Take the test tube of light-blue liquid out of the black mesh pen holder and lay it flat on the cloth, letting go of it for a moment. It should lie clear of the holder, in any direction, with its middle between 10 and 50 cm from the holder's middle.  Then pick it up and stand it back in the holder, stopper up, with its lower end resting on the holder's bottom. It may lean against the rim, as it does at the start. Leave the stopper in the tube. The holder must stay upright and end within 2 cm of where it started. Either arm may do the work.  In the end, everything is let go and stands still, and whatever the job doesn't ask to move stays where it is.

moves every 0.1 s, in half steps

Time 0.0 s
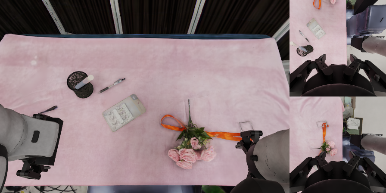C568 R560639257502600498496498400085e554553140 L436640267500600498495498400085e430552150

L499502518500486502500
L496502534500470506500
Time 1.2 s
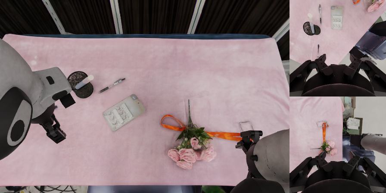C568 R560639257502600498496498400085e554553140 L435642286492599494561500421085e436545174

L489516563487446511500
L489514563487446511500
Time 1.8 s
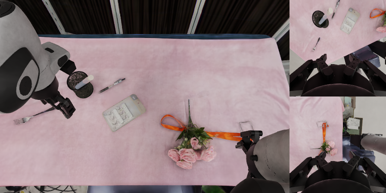C568 R560639257502600498496498400085e554553140 L434643297493598483588498453079e435545193

L489518565484446509500
L491518565484446509500
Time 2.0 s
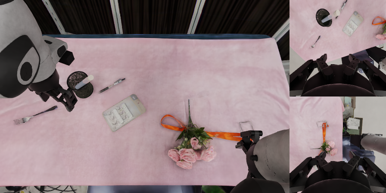C568 R560639257502600498496498400085e554553140 L434644301495598479594498466078e433546199

L491518565484446507495
L491520565484446505495
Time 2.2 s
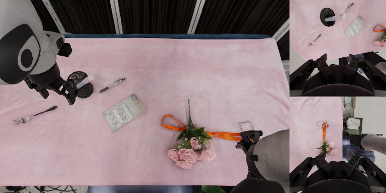C568 R560639257502600498496498400085e554553140 L433645305496597476598499480075e432547206

L493520562484446505493
L495522562484444503500
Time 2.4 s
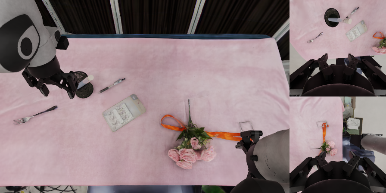C568 R560639257502600498496498400085e554553140 L433646309498596473600500493072e431549211

L499522562486444499500
L503522562486442497500
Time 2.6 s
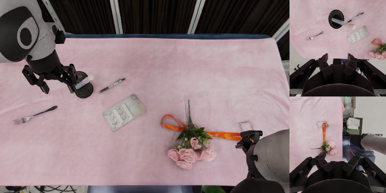C568 R560639257502600498496498400085e554553140 L432647313501595470600501507071e429551217

L505522562486442493500
L505522560486442493500
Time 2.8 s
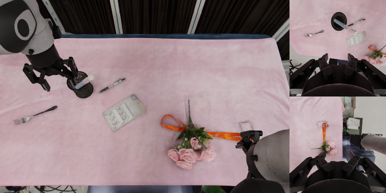C568 R560639257502600498496498400085e554553140 L432648317506595469598501521071e428554221

L507524560486442493494
L507526560486444493494
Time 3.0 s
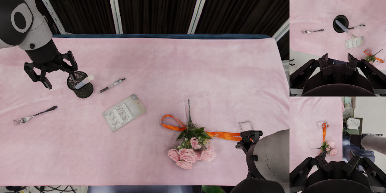C568 R560639257502600498496498400085e554553140 L432649320511594468594501535067e427556226

L509526560486444491492
L509528560488444491500
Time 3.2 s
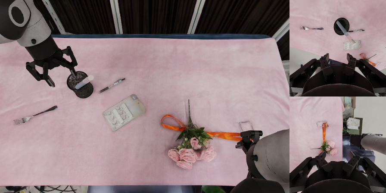C568 R560639257502600498496498400085e554553140 L432651324517593467588501548063e425559230

L507530558487442489500
L507530556487442489500
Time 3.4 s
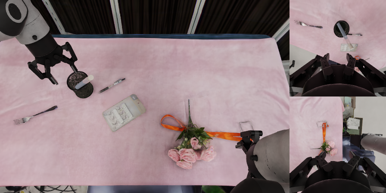C568 R560639257502600498496498400085e554553140 L432653328523592468580500560062e424561233

L507532554487442489500
L507534554489444489500
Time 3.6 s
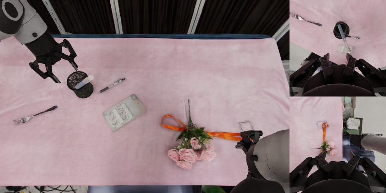C568 R560639257502600498496498400085e554553140 L432655331530590469571501571062e423563236

L509540554491444488500
L511544552493444488500
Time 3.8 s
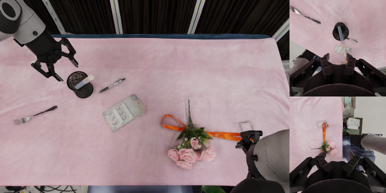C568 R560639257502600498496498400085e554553140 L432656334534589471563501578062e422565237

L510534540495458490500
L510534530495462490500
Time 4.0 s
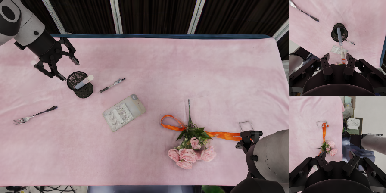C568 R560639257502600498496498400085e554553140 L433660337540588476552500586062e421566239

L511532523496464492500
L511532521496466492500
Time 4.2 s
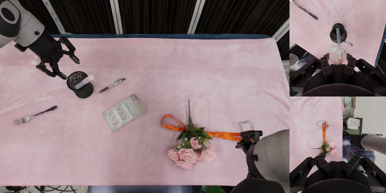C568 R560639257502600498496498400085e554553140 L433661338543588478546500589062e421567239

L509528514496474492500
L508528508498480494500
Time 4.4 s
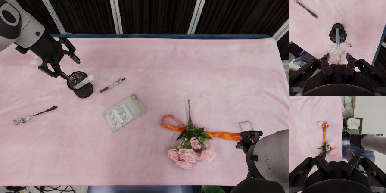C568 R560639257502600498496498400085e554553140 L433663340545587480539501592062e420567240

L508528506498484494500
L508528504498484494500
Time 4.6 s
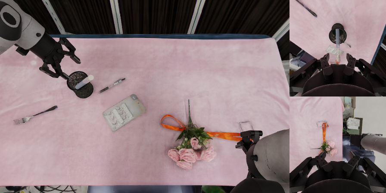C568 R560639257502600498496498400085e554553140 L434664340546587481537501593062e420568240

L510528503498486494500
L508528504500486496500
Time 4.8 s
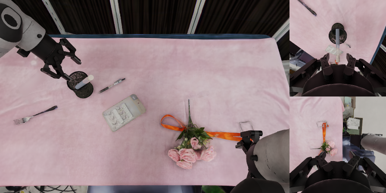C568 R560639257502600498496498400085e554553140 L434665340547586482535501594062e420568240

L506524504500490496500
L506518502500492496500
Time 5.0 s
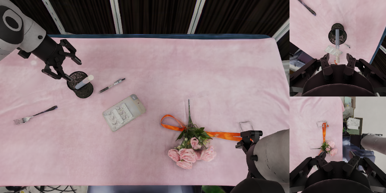C568 R560639257502600498496498400085e554553140 L434666340547586483533500594062e420568240

L506512502498494496500
L506510502500494496500
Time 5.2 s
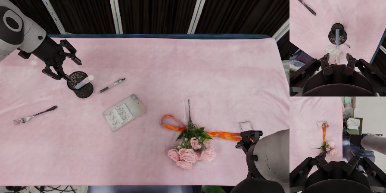C568 R560639257502600498496498400085e554553140 L434666340547586483533501594062e420568240

L506510502500494496500
L506510502500494496500
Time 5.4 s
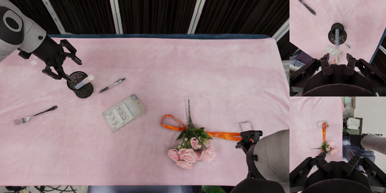C568 R560639257502600498496498400085e554553140 L434666340548586483533500594062e420568240

L504510502
L502508500
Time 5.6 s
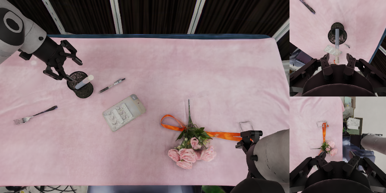C568 R560639257502600498496498400085e554553140 L435667340549586484531500595062e420568240

L502504502
hold
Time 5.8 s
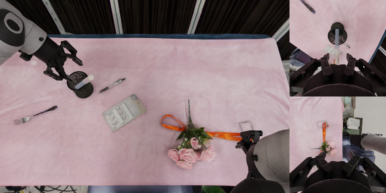C568 R560639257502600498496498400085e554553140 L435668340549585484531500595062e420568240

hold
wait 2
L504512498500502500491
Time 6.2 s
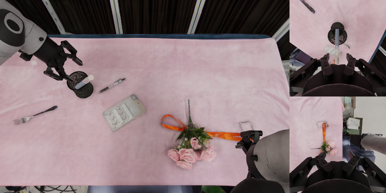C568 R560639257502600498496498400085e554553140 L435668340549585484531500595061e420568240

L508526494500502500491
L514538491500502500485
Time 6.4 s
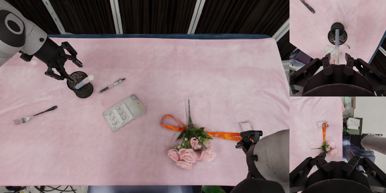C568 R560639257502600498496498400085e554553140 L435668340549585484530500595053e420568241

L519544489500504500493
L521540489500504500494
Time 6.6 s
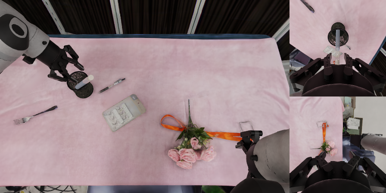C568 R560639257502600498496498400085e554553140 L436672339549585483530501595046e420569241

L522532491
L518522495
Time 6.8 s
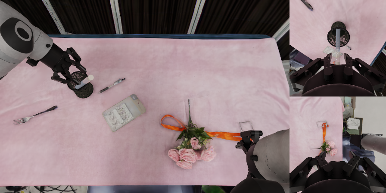C568 R560639257502600498496498400085e554553140 L437675339549585483530502595046e421569242

L514518495504506500500
L512516495504506500500
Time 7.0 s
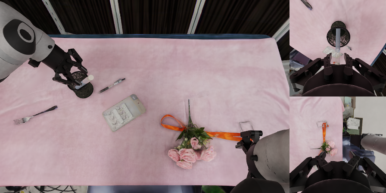C568 R560639257502600498496498400085e554553140 L438676339549586483530502595046e421569242

L514518495504506500500
L514518495
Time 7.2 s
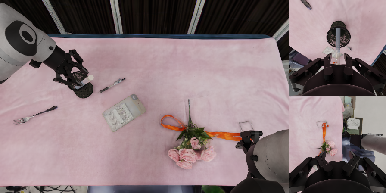C568 R560639257502600498496498400085e554553140 L438677338549586483530501595046e421569242

L512516495
L510510497
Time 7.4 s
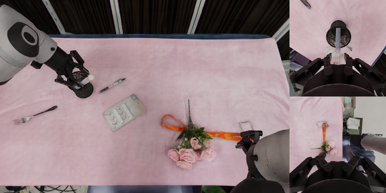C568 R560639257502600498496498400085e554553140 L439678338549586483530501595046e421569242

L508506498
L506504500
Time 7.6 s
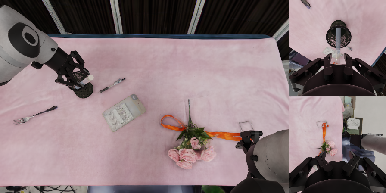C568 R560639257502600498496498400085e554553140 L439678338549586483530502595046e421569242

L506502500
L506502500
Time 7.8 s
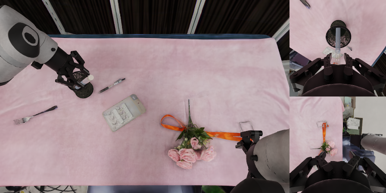C568 R560639257502600498496498400085e554553140 L439678338549586483531501595046e421569242

L506502498
L504502498
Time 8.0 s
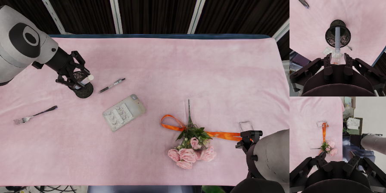C568 R560639257502600498496498400085e554553140 L439679338549586483532500595046e421569242

hold
hold
